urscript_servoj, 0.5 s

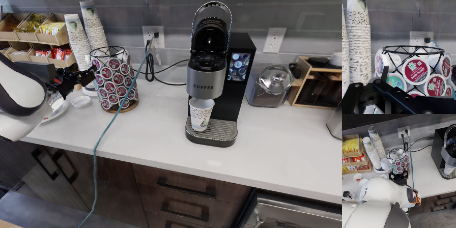R joints -32 5 13 -158 164 96 3, 562 -121 254, 98 -6 16, -6 -100 1, 89. Camera 56 -606 483, 76 23 -60, 27 -96 -3
servoj([-0.5537, 0.0925, 0.2184, -2.7555, 2.8614, 1.6833, 0.0497])
rq_move(0)

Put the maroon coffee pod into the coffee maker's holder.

servoj([-0.5439, 0.0977, 0.2185, -2.7365, 2.8864, 1.6874, 0.0558])
rq_move(1)
